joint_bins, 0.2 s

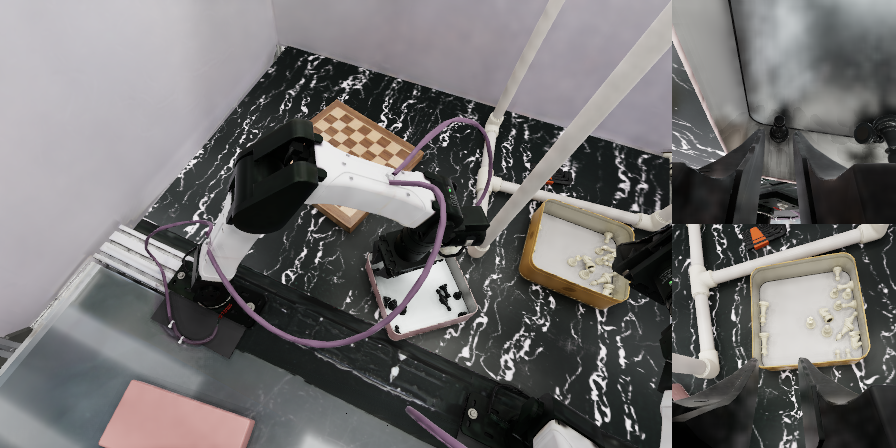R joints -10 42 45 -29 -9 7, 269 -321 236, 90 -1 -43, -8 -98 -16, 30. L joints -59 119 89 -64 -8 -11, 182 21 35, 8 12 -99, -74 -66 -14, 21. Camera -120 -10 712, 45 20 -87, 42 -91 1

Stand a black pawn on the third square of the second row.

128 128 128 128 128 128 81 129 129 125 132 128 129 58
